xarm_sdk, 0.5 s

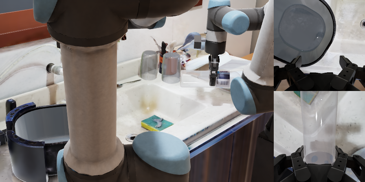R 336 -336 96, 0 1 -100, 62 -78 0, 61. L 362 215 195, 0 1 -100, 9 -100 -1, 85. Camera -449 796 636, 67 -63 -40, -69 -73 0
right.set_servo_cartesian([336.4, -335.6, 95.7, -179.8, -0.4, 38.4])
right.set_gripper_position(615)
left.set_servo_cartesian([361.7, 215.0, 194.7, -179.7, 0.0, 4.9])
left.set_gripper_position(848)

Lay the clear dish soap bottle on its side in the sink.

right.set_servo_cartesian([417.7, -262.6, 72.7, -180.2, -0.9, 43.9])
right.set_gripper_position(217)
left.set_servo_cartesian([361.8, 215.0, 194.6, -179.7, 0.0, 4.9])
left.set_gripper_position(847)
